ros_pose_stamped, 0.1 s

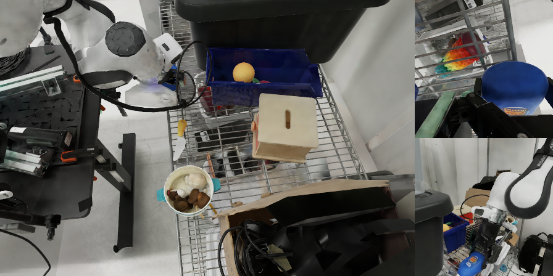R 545 115 42, 10 41 -91, -98 18 -3, 73. Camera 640 -427 713, 2 45 -89, 100 -7 -1
pose: {position: {x: 0.5447, y: 0.1150, z: 0.0424}, orientation: {x: -0.626, y: 0.749, z: 0.129, w: 0.174}}
gripper: {position: 0.0729}

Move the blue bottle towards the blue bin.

pose: {position: {x: 0.5649, y: 0.0900, z: 0.0392}, orientation: {x: -0.702, y: 0.674, z: 0.152, w: 0.172}}
gripper: {position: 0.0325}
